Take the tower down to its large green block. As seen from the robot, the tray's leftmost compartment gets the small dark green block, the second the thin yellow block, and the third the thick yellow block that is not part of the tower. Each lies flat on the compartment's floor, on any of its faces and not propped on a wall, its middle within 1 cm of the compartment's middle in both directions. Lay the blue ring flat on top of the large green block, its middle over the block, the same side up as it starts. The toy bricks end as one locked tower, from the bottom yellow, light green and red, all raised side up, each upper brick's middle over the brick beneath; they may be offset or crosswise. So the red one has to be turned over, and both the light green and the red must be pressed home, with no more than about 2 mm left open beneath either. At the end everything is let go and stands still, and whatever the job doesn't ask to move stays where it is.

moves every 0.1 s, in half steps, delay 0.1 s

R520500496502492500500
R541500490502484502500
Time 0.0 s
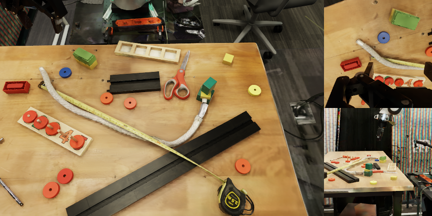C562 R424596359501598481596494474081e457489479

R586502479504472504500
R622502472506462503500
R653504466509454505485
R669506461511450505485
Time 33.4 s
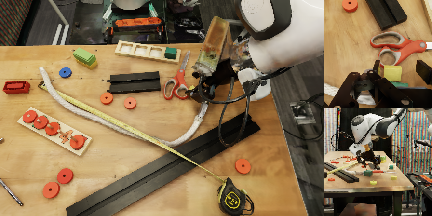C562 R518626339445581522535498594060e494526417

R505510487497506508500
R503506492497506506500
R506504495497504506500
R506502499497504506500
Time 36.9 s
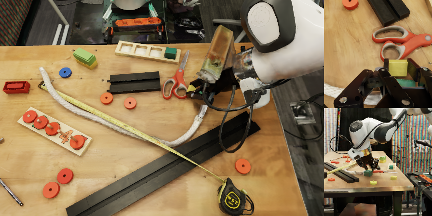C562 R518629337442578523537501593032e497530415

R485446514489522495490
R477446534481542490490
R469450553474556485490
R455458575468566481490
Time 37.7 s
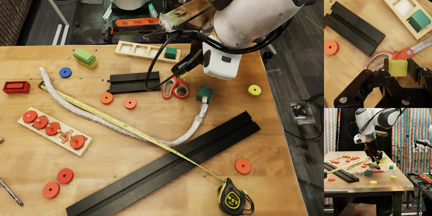C562 R510619349466590526578511562032e483508430

R430490626460580480490
R432498623460580480490
R436504619460580480490
R446514602462576480490
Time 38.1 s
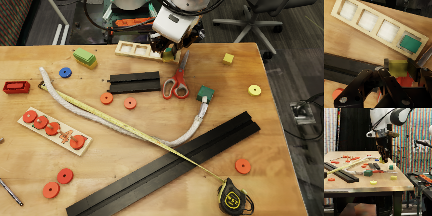C562 R501619363482596519595512529032e473495447

R455520587464570480490
R470522559470556483490
R481524534477544486490
R493520511485526491490
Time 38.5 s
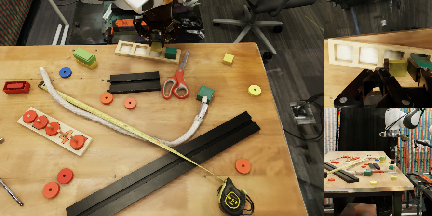C562 R493624378496600504599504488032e465490466

R500520496493514495490
R503510488498506496490
R504502481
R504498479
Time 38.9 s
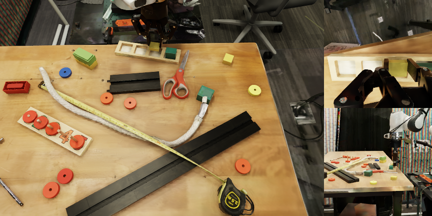C562 R492628381499600500598501480032e464489470

R504496478
R504496479
R504496479
R504498479
R506498481
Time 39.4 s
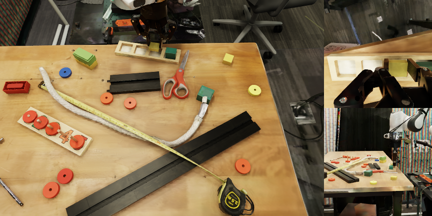C562 R492627381499600499598500479032e464489470

R507500487
R505502493
R504502500
hold
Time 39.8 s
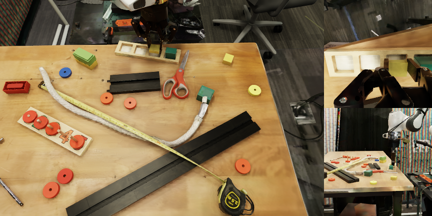C562 R493627378500600499598500478032e464489468

R500500504
R498498504
R498498504
R498498504
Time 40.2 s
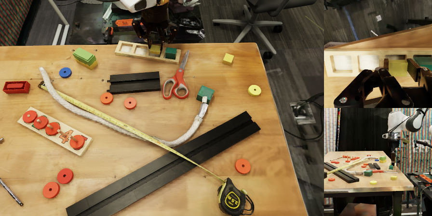C562 R493628378500600499598500479032e465490467

R498498504
R498496502
R498496502
hold
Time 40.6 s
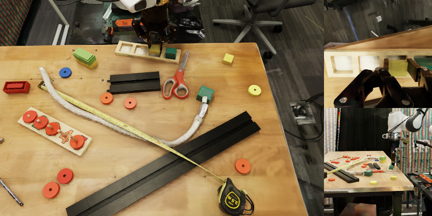C562 R493628378500600500598500479032e465490467

hold
hold
hold
hold
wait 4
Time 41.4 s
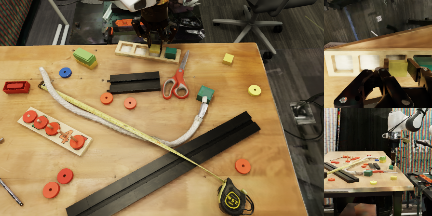C562 R493627378500600500598500479032e464490468

hold
R500504502
R500504502
R500510502
R500516502
R500522502
R502520498
R504516496
R503514492
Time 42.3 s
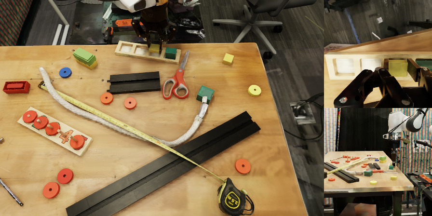C562 R493628380499600501598501479032e464490467

R505512489
R505512489
R505512489
R503512492
R503510494
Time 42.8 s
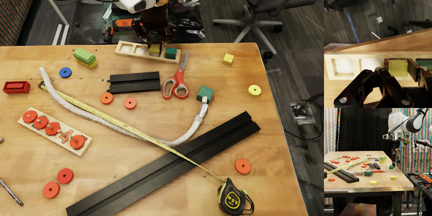C562 R493629379500600500598500479032e465490467

R502506496
hold
hold
R502496500
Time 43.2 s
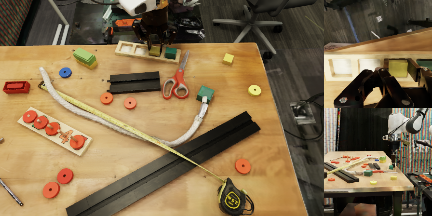C562 R493630379500600500598500479032e465490465

R502496500
R502496500
R502496500
R502496500
R502496500
R502496500
R500496500
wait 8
R498500504500502500514
R498500504500502500507
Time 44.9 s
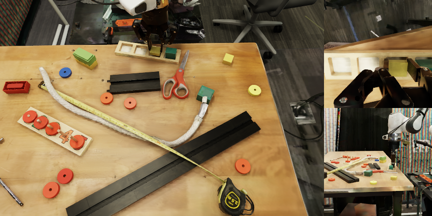C562 R493630378500600499598500479032e465490465

R498500504500502500507
hold
R498500504
hold
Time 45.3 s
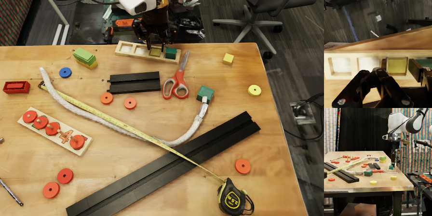C562 R493630378500600499598500479038e465490466

hold
hold
hold
hold
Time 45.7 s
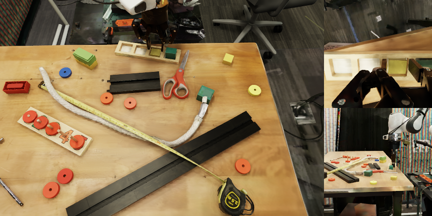C562 R493630379500600499598500479038e465490466

R500478500
R500456500
R537436492500502500500
R575424482500506500500
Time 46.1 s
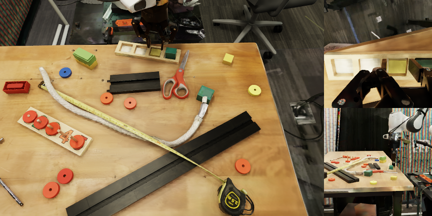C562 R493627379500600500598500478038e465490468

R628440471500508500522
R667462465500510500522
R691488461502512500518
R701510456504512502509
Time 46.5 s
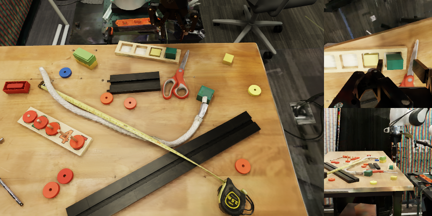C562 R510617377500600497597499474055e466489470

R694528450506512501500
R685538445506512501500
R657544444504510504500
R635548446504508504500
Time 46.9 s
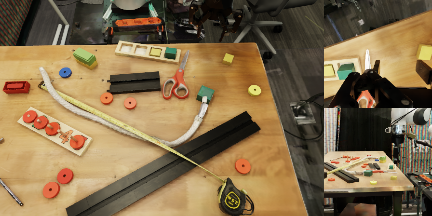C562 R534616375501600498595498469060e473491461

R598550452502506504500
R568550459502506504500
R539542468500504504500
R521530474
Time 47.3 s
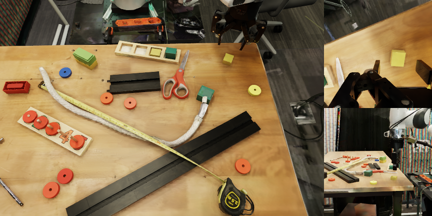C562 R551621371502600500594498465060e481496449

R514520478
R510514481
R508512481
R507514485
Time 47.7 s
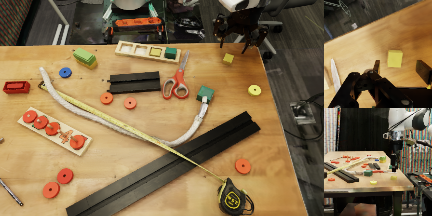C562 R553623370501600500593499464060e483498447

R505512489
R501508492
R499502494
hold
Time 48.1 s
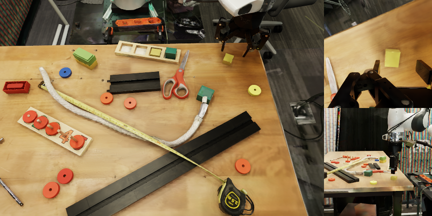C562 R554625368500600500593500464060e484499445

R498496500
R498496502
R496498504
R496498504
R496498504
R496498504
R496498504
R496498504
R496498504
R496498504
R496498504
R496498504
R496498502
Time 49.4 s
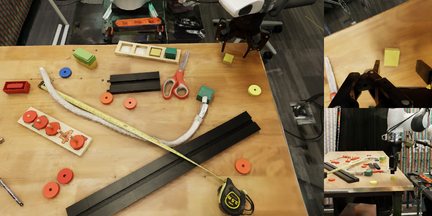C562 R554625368500600499593500464060e485499445

hold
hold
hold
hold
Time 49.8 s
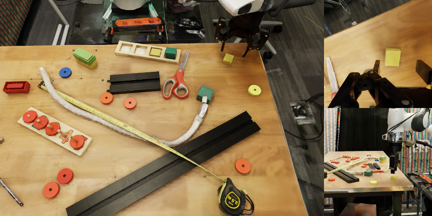C562 R553625368500600499593500464060e484499445

hold
R496508498500508500500
R492514499500516500500
R494516499500516500500
R500516498500510500500
R506520497
R508522497
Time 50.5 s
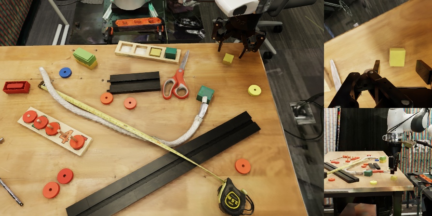C562 R551626368499600500591501459060e484499445

R510526495
R509530493
R511532491
R511534491
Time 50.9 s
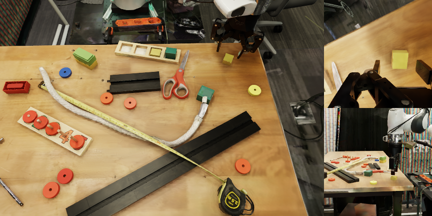C562 R551627369498600501591502459060e484499445

R513530491
R513524489
R513518489
R513514489
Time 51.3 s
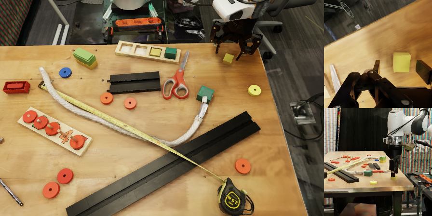C562 R551630370498600501591502459060e485500444

R513514489
R513514489
R511514491
R507510493
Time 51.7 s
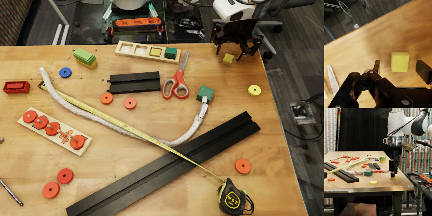C562 R551630369499600500591501458060e485500443

R505506493
R504500496
R502496496
R502496496
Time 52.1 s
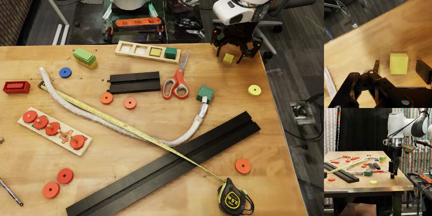C562 R552632368500600499591500458060e486501442

R502496498
hold
hold
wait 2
R498500502502500500460
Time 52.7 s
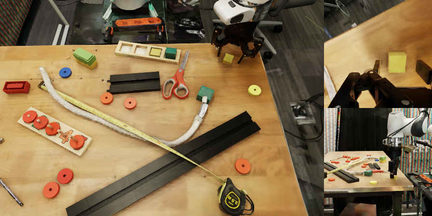C562 R552631368500600499591500458060e486501442

R498500502502500500460
R498500502502500500460
R498500502502500500460
R498500502502500500463
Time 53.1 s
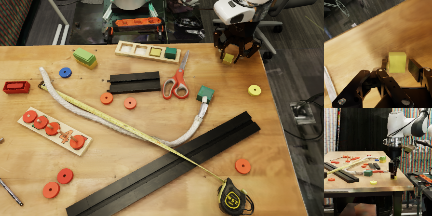C562 R552631368500600499591500458033e486501442

R498500502502500500473
R498500502502500500474
R498500502502500500474
R498500502502500500474
hold
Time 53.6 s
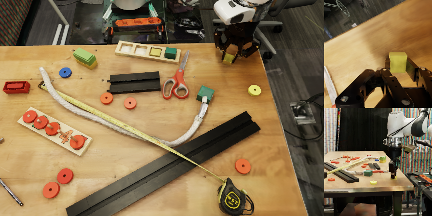C562 R552631368500600499591500458027e486501442

hold
hold
hold
R502478500
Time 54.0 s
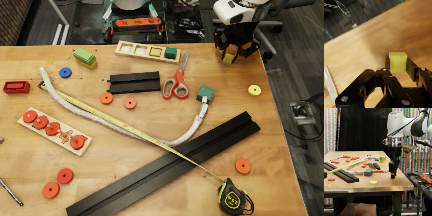C562 R552631368500600500590500457027e486501442

R502458500
R464434506498494500490
R427416511498490500490
R376420523498486500490
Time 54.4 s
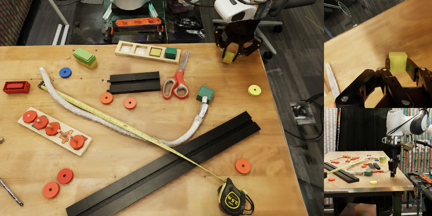C562 R551628368499600501591501458027e484499444

R336430533498486498490
R311452543496484498490
R302466550496484500490
R304480552496484500490
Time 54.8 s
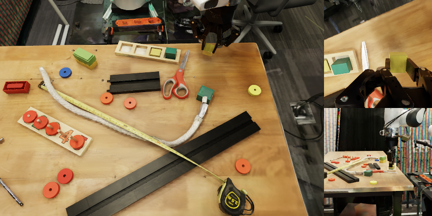C562 R530619368499600502594501465027e475493454

R310488551494486499490
R326496548494486497490
R341504542492486497490
R365510536491486495490
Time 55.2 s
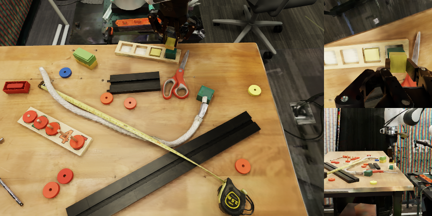C562 R502618373498600503596503471027e467490466

R385516532492488497490
R410524523492488497490
R427530517490490499490
R455532511490492499490
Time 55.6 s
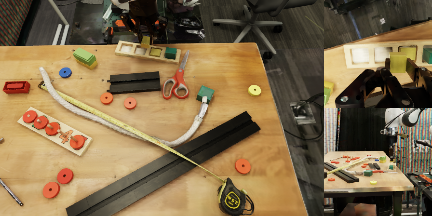C562 R485621377500600504597501476027e462489472

R475532507490494501490
R488522503492494501490
R494514499492496503490
R494508497492496503490
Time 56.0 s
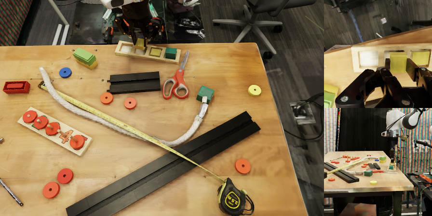C562 R481625379500600503597500477027e462489472

R493506495492496503490
R493506495492496503490
R493506495492496501490
R496506498494498501490
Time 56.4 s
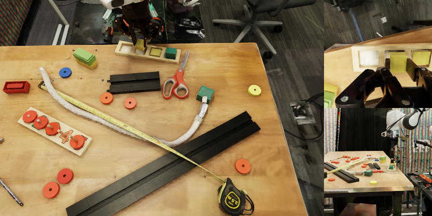C562 R481625379500600501598500478027e462489471

R496504500
hold
hold
hold
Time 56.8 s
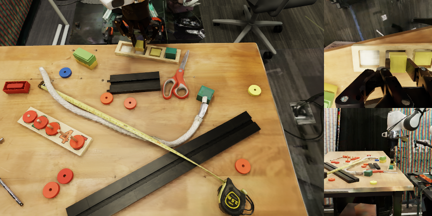C562 R480626379500600500598500479027e462489472

R500496500
R500496500
R502496500
R502496500
R502496500
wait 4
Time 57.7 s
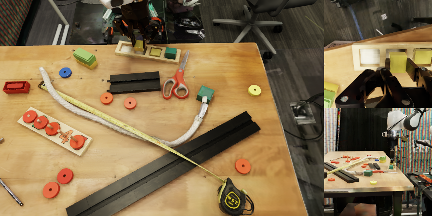C562 R480626378500600499598500479027e461489472

hold
R502502502
R502506502
R502510502
R502516502
R500518502
R500524500
R502528498
R502528496
R501524494
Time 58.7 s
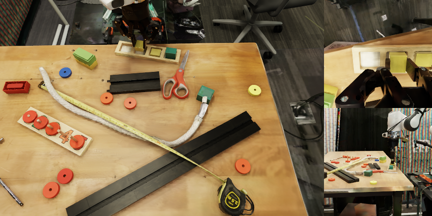C562 R480627379500600500598500479027e462489471

R501518494
R501514494
R501514494
R501514494
